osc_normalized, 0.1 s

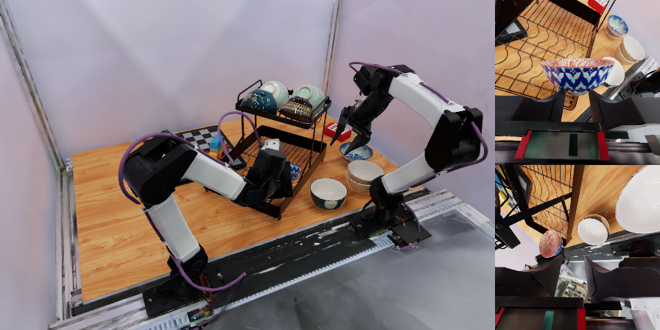R 158 -231 205, 32 35 -88, -58 -66 -48, 48. L 155 -35 116, 65 -65 -39, -60 -76 27, 49. Camera -548 381 775, 74 -33 -58, -40 -92 0

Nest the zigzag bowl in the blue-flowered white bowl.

[0.002, 0.026, 0.010, 0.010, 0.008, 0.026, -0.10, -0.030, -0.054, 0.009, 0.023, -0.045, -0.041, 0.17]
